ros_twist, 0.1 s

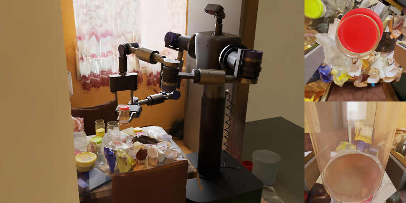R 556 21 192, 47 88 -7, 88 -47 0, 60. L 552 28 305, 0 -1 -100, -100 -1 0, 80. Camera 978 1677 932, -32 -88 -34, -94 34 0

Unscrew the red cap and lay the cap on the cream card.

right_twist: {linear: {x: 0.000, y: 0.000, z: 0.000}, angular: {x: 0.00, y: 0.00, z: 0.00}}
right_gripper: {position: 0.050}
left_twist: {linear: {x: -0.006, y: -0.005, z: -0.058}, angular: {x: 0.00, y: 0.00, z: 0.00}}
left_gripper: {position: 0.080}
